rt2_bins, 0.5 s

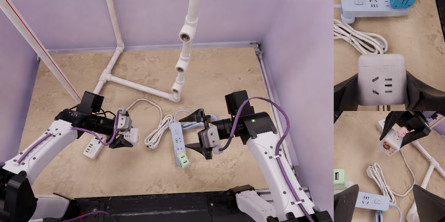R 209 -118 242, -5 95 -32, 83 21 51, 80. L 243 69 129, -13 -85 -51, -99 11 7, 58. Camera -9 -49 909, 41 -2 -91, -5 -100 0

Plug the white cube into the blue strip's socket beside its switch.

0 151 150 134 139 81 133 11 155 112 177 126 140 136 129
